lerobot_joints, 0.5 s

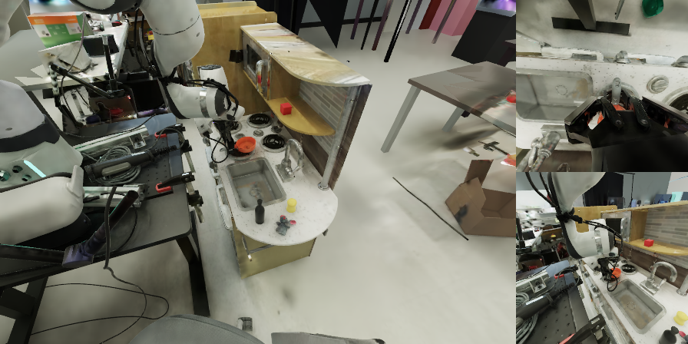R joints -11 58 20 -113 -71 162 61, 514 162 42, 7 1 -100, -13 99 0, 41. Camera 431 -603 662, 19 68 -71, 96 -27 0
{"j1.pos": -10.8, "j2.pos": 58.2, "j3.pos": 20.2, "j4.pos": -112.6, "j5.pos": -70.9, "j6.pos": 161.9, "j7.pos": 61.4, "grip.pos": 46}

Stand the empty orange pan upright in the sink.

{"j1.pos": -10.2, "j2.pos": 58.3, "j3.pos": 19.6, "j4.pos": -112.5, "j5.pos": -71.4, "j6.pos": 162.6, "j7.pos": 62.4, "grip.pos": 47}
